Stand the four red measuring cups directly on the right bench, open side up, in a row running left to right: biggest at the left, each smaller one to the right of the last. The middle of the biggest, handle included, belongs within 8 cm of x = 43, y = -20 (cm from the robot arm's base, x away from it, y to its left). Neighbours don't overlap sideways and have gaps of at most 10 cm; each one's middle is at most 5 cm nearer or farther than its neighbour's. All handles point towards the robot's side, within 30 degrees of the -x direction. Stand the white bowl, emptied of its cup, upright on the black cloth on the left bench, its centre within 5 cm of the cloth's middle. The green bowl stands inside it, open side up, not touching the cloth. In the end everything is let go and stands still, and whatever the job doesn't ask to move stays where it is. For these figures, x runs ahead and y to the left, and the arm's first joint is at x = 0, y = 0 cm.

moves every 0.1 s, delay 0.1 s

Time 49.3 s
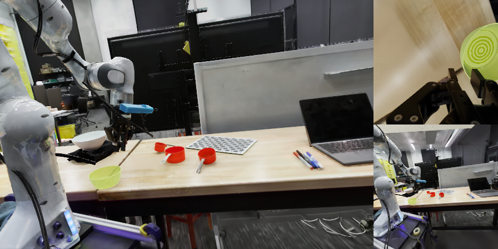C514 R423570469483597482443476422026e388436396

R498496487497499498500
R499496487497500498500
R499496488497500498500
R499496488498500497500
R500496490498500497500
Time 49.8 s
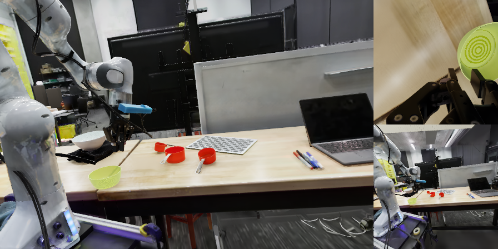C514 R422570468483597481444475421026e387436395

R501497492
R501498495
R501499498
hold
hold
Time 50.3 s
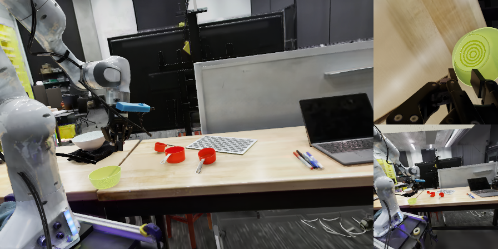C514 R422569466486597480443476421026e385436393

R500501501
R500501502
R500501502
R500501502
R500501502
R500501502
R500501502
R499513500
R498524498
R497536496
R496544494
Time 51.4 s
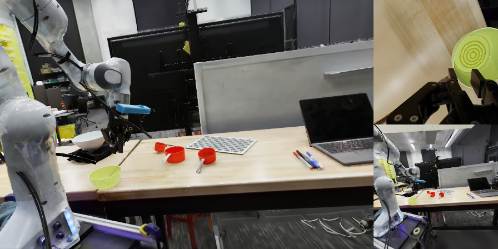C514 R422572465485597479443475422026e387436394

R495541494
R495536495
R497527497
R498520499
R499515500
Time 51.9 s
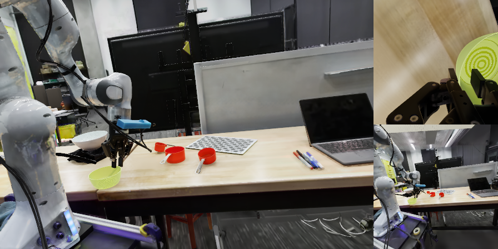C514 R420585462484596478443473422026e393437402

R499511500
R500507501502499498474
R500505501502499498474
R500503501502500498477
R500502501502500499487
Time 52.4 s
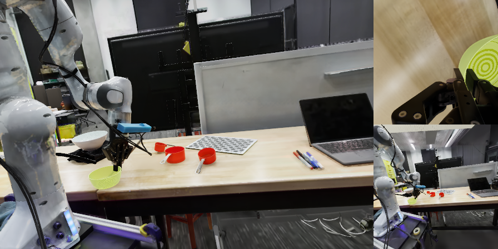C514 R420587462484596478443473422008e396437404

R500502501
R500502501
R500502501
hold
hold
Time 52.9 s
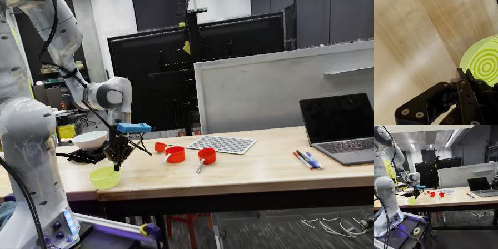C514 R420588462485597479443474422004e395437404

hold
hold
R500490500
R500479500
R500466500
R499454499
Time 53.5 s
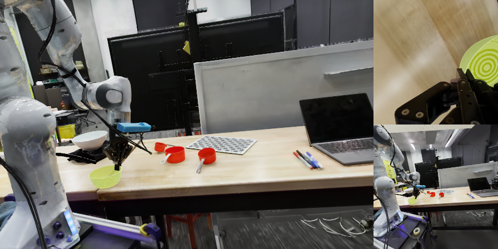C514 R420586463486597480443475422004e394437402

R497459499
R497469500
R496480500
R495488499
R494492499499500503496
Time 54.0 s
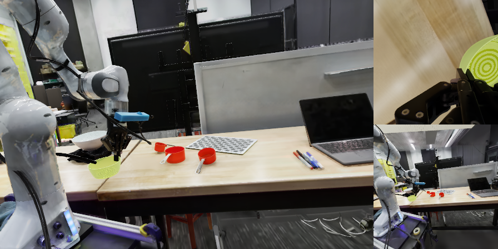C514 R421578463489597480442477421004e387436395

R494493499499500504496
R496493500
R498493502
R500495502
R501497502
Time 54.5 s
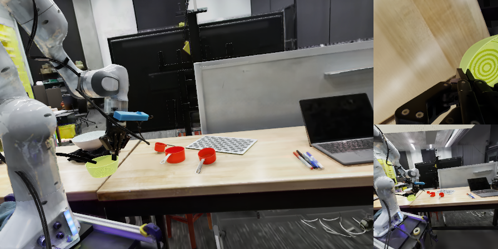C514 R420576462486597479443475422004e387436394

hold
hold
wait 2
R495497508500501500496
R491492516500503500496
R485486527500508499496
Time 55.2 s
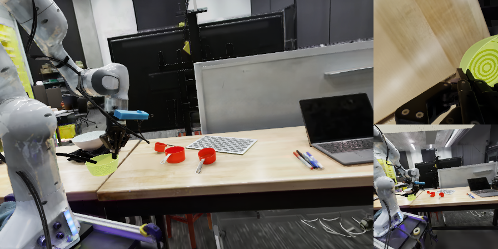C514 R419575463485597480443475421004e386436394

R481482534499512499496
R479481538499516499496
R478481540499517499496
R478483540498518499496
R478484540498519500496
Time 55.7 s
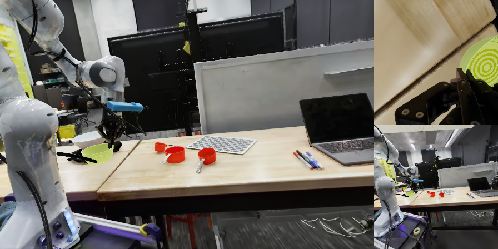C514 R413567475483597484433476430004e386436394

R478484540498519500496
R478485541498519500496
R478486541498519500496
R477486542498519500496
R477489543498520500496
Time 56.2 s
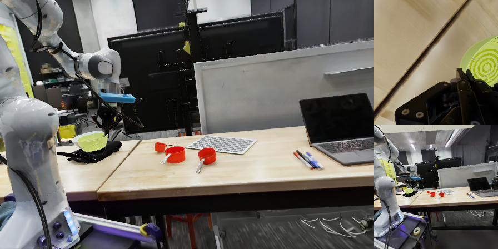C514 R405559489480597488420477445004e387436397

R477491543497520500496
R476495544497520500496
R476498545498519501496
R475502547498519501496
R476505548498519501496
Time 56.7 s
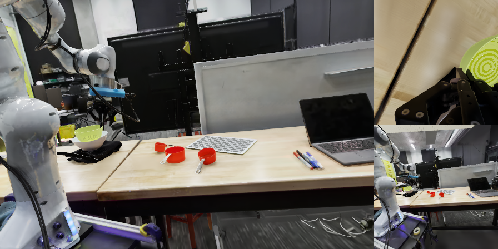C514 R396554504478597492410476464004e390437403

R477507550499520500496
R478508551499520500496
R479509552499519499496
R479509552499519498496
R479512552500519498496
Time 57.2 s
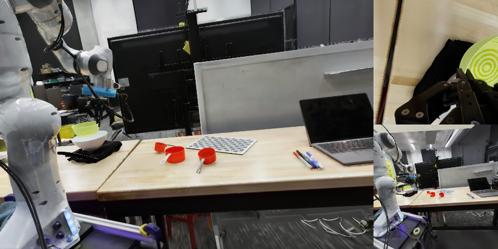C514 R387553519475597496404474485004e395439412

R479515552500519498496
R481524548500518499496
R483532544500516499496
R489539534500512499496
R494542524500508499496
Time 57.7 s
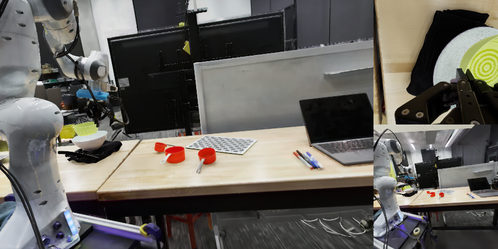C514 R379557533475597501403475505004e400443423

R498539517500505499496
R501528513500504499496
R502523511501503498496
R502519510501503498496
R502519508501503498496
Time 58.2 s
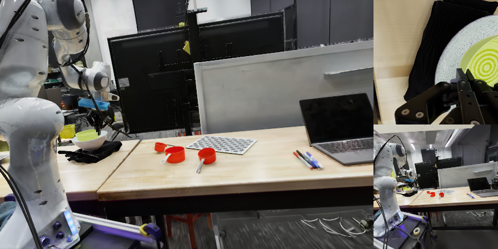C514 R378568537474597501404474508004e404447431

R501518507501503498496
R502518507501502498496
R502518507501502498496
R502518506501502497496
R502518506501502497496
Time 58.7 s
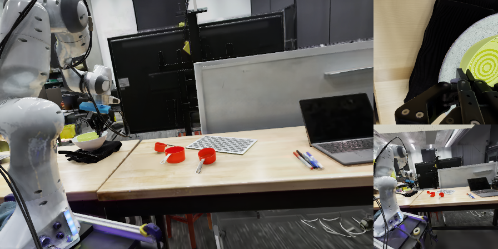C514 R378572537474597501404474508004e404448433

R501514506501502498496
R501511506501503498496
R502509506501503498496
R502507506501503498496
R501507506501502498496
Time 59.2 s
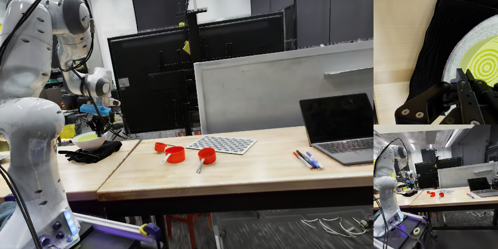C514 R378574537474597500404474509004e405449435

R501507506501502498496
R501506505
R500505504
R500503502
R500500501
